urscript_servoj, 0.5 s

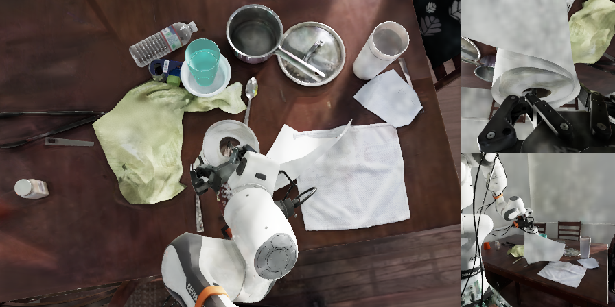R joints 77 -13 -57 -154 27 188 -39, 525 163 284, 56 31 -77, -48 87 0, 61. Camera 371 123 1195, 17 1 -99, 6 -100 0
servoj([1.3445, -0.2344, -1.0005, -2.6943, 0.4692, 3.2771, -0.6878])
rq_move(71)

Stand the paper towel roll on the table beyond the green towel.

servoj([1.3507, -0.2344, -1.0056, -2.6942, 0.4741, 3.2784, -0.6979])
rq_move(188)
